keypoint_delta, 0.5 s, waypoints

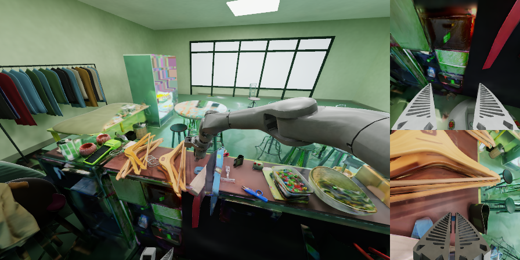R 6 562 680, -16 89 42, 19 -39 90, 10. L -178 828 318, 0 65 76, 100 1 -1, 119. Base. Camera 597, 0 46 89, 100 0 0

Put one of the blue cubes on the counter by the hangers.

R499509500496507485502494515 L499501501 B500500500
